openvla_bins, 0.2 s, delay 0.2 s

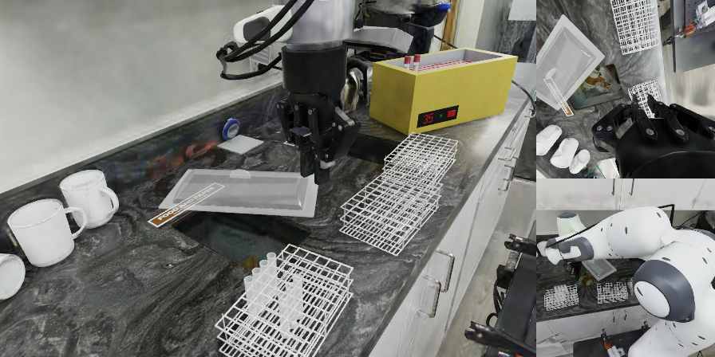R 63 -11 497, 7 87 48, 57 37 -74, 27. Camera 414, -7 -87 -49

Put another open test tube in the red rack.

121 146 126 127 115 121 77
